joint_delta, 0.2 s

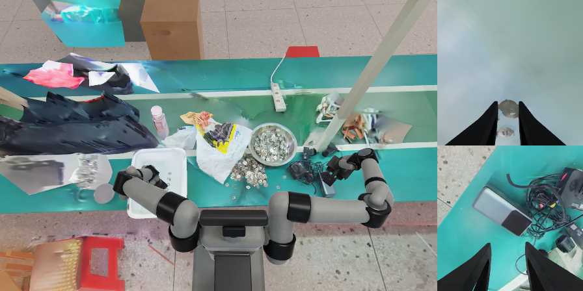R joints -51 89 -61 -84 -35 -52 -43, 304 -491 202, 0 0 -100, 72 70 -1, 33. L joints -66 51 -112 -73 -114 -25 13, 296 365 28, 0 0 -100, 65 76 0, 20. Camera -159 29 1352, 48 2 -88, 0 -100 -2

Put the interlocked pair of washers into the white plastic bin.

R500500500500500500500501 L463515490465505485501513
